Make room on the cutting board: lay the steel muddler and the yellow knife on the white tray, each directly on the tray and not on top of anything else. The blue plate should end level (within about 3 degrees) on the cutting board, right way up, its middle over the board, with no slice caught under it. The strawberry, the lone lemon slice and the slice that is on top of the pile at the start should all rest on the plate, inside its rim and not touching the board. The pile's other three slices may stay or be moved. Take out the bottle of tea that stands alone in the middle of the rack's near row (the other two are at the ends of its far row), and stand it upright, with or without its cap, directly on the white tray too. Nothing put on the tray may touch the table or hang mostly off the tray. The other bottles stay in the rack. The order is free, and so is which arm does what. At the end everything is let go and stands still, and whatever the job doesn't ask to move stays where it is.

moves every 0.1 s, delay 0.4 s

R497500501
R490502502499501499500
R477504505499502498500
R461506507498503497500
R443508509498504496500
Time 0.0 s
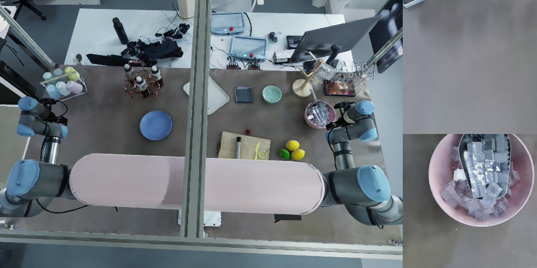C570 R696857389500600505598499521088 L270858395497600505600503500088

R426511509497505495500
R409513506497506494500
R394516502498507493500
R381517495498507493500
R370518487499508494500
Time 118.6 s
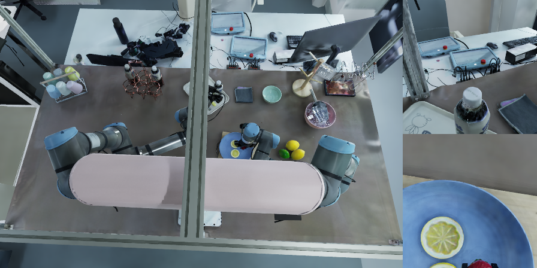C570 R561890368500600500600500496031 L513852452534557574591500459087

R501507499500500500511
R501504499500500500511
R501502499500500500511
R501502499500500500508
hold
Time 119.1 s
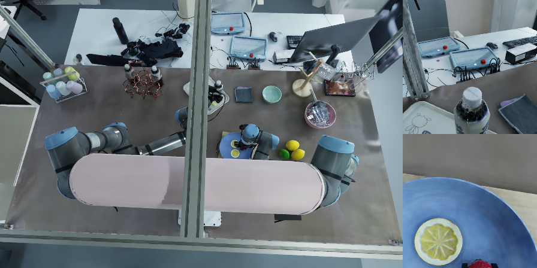C570 R561895368500600500600500496031 L513852452534557574591500459087

hold
hold
hold
hold
hold
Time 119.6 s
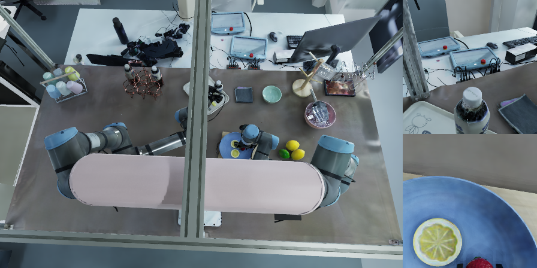C570 R561896368500600500600500496042 L513852452534557574591500459087

hold
R500493500
R500487500
R500481500
R500477501
R500475501
R500474501
R500474500
R500474500
R500478500
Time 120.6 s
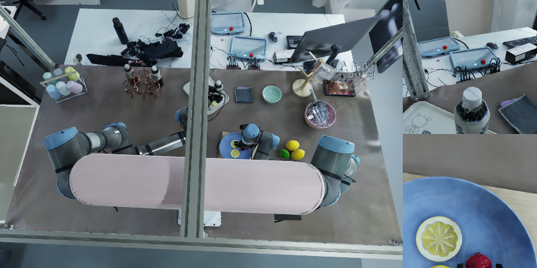C570 R561892368500600500600500496042 L513852452534557574591500459087

R500478501
R500478501
R499476501
R499478501
R499483500
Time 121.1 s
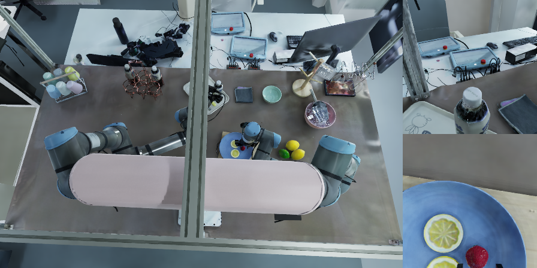C570 R561885368500600500600500496042 L513852452534557574591500459087

R499489500
R499493500
R499496501
R499497501
R499497501
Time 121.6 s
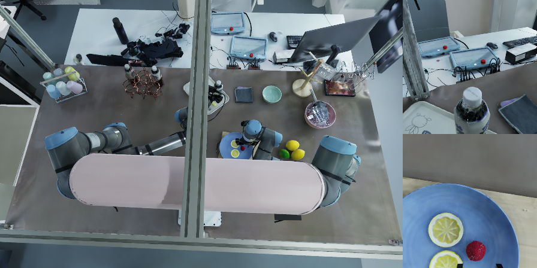C570 R561880368500600500600500496042 L513852452534557574591500459087

R499498501
hold
hold
hold
hold
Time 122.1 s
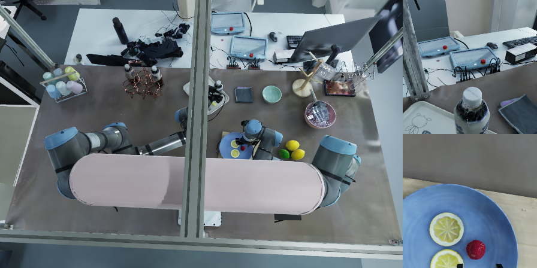C570 R561878368500600500600500496042 L513852452534557574591500459087

hold
hold
hold
hold
hold
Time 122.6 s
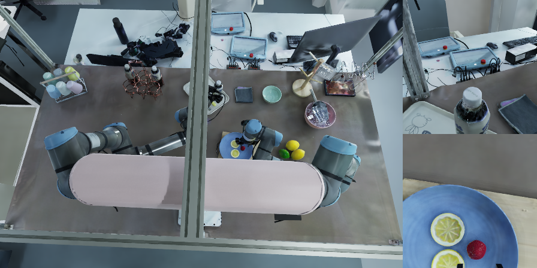C570 R561878368500600500600500496042 L513852452534557574591500459087

hold
hold
hold
hold
hold
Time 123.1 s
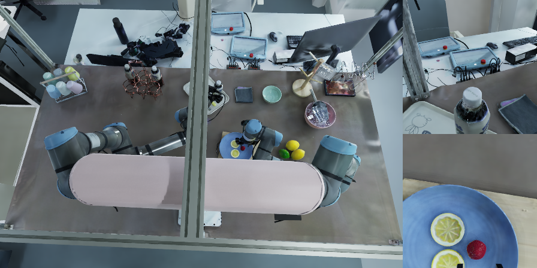C570 R561878368500600500600500496042 L513852452534557574591500459087

hold
hold
hold
hold
hold
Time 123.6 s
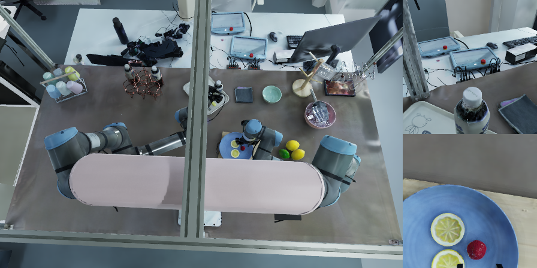C570 R561878368500600500600500496042 L513852452534557574591500459087

done
